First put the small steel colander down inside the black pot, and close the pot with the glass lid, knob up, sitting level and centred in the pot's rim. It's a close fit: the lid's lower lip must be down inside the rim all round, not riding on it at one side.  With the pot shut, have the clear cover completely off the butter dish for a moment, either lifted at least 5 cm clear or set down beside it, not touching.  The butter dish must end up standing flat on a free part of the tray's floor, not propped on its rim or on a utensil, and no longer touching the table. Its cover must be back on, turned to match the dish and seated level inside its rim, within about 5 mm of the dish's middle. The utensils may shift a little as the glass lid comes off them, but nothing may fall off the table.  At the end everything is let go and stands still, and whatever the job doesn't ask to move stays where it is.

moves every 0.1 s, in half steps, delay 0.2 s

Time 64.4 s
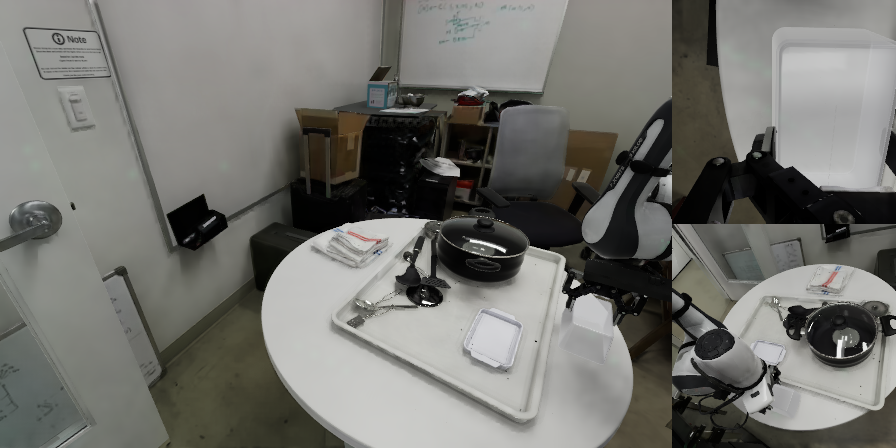C528 R646634387500600500418500557077e651469348

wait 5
R500498498500500500460
R500498498500500500460
R500498498500500500460
R500498498500500500460
R500498498500500500460
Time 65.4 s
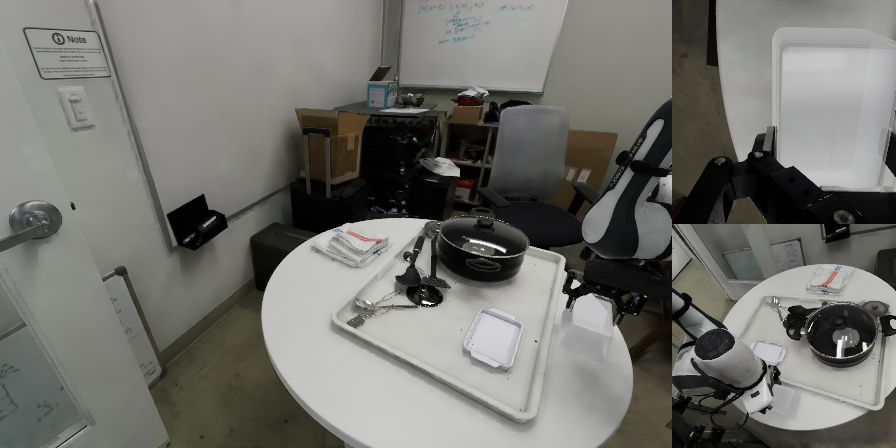C528 R646634387500600500418500557075e651469347

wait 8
R502476498
R500454498
R500418500
R498388500
R464386494
